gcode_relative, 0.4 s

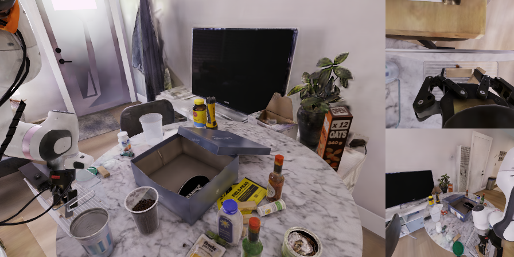R 236 273 20, -34 -2 -94, -5 100 0, 87. Camera 160 -420 578, 66 59 -47, 64 -77 -7

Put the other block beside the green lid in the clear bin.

G91 G1 X5.5 Y0.1 Z58.6 A0.0 B0.1 C0.2 S87.2
